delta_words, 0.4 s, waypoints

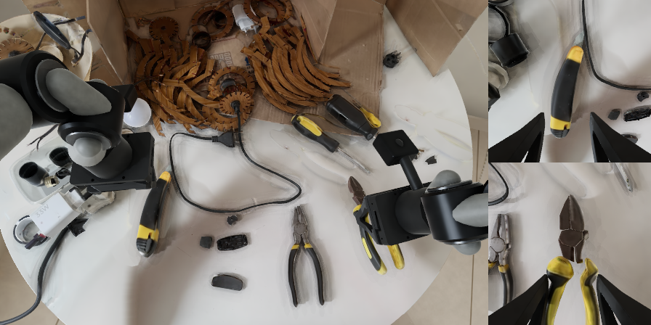R 192 545 143, -26 95 19, 94 20 28, 42. L -162 508 186, 12 99 0, 99 -12 3, 39. Camera 603, -1 92 39, 100 1 0

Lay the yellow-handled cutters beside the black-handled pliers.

R left 15 up 1 near 8 cw 5 tipleft 1 close 42 L right 0 open 1
